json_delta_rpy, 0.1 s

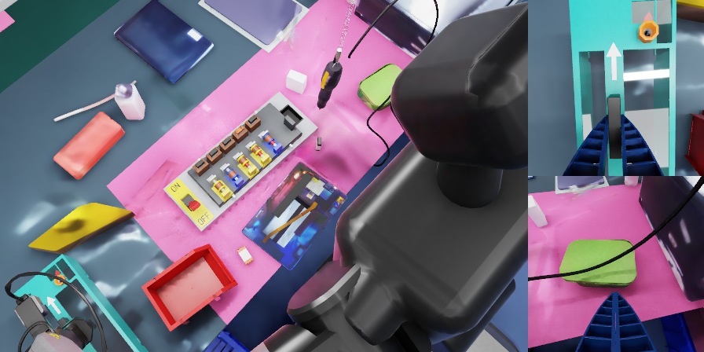R 178 -411 81, 75 -13 -65, -17 -99 0, 0. L 362 569 122, 34 -2 -94, -6 -100 0, 14. Camera 62 298 1150, 23 -24 -94, -73 -69 0

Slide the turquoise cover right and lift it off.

{"right": {"position": {"x": 0.1, "y": -1.5, "z": 0.5}, "rotation": {"roll": -0.1, "pitch": 0.1, "yaw": -0.1}}, "left": {"position": {"x": 0.5, "y": 0.9, "z": -5.4}, "rotation": {"roll": 0.1, "pitch": -0.1, "yaw": 0.0}, "grip": 0.00}}
